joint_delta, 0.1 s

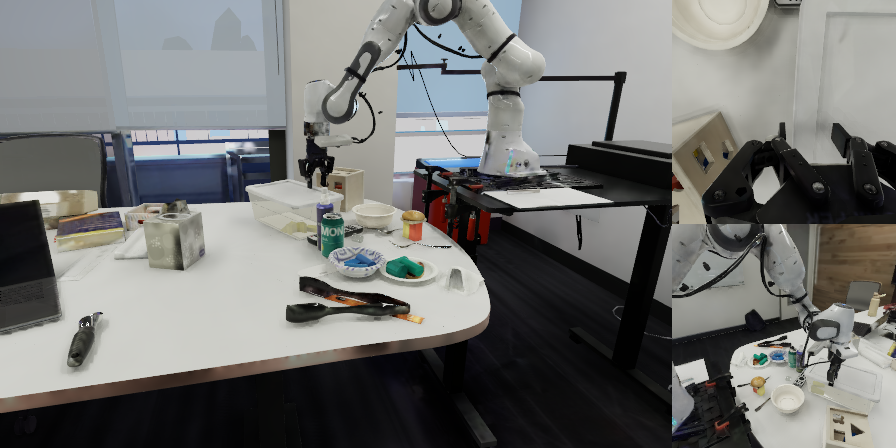R joints -1 43 -12 -108 15 150 39, 613 -139 136, 1 1 -100, 89 46 1, 56. Camera 854 1323 476, -20 -93 -31, -98 21 0

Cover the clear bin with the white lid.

R521407477441480464512501
